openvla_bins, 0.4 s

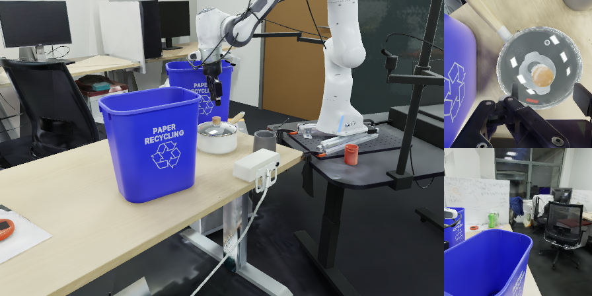R -25 -184 1431, 9 90 43, 29 39 -87, 70. Camera 593, -1 -92 -40

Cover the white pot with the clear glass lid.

128 129 128 129 128 128 202
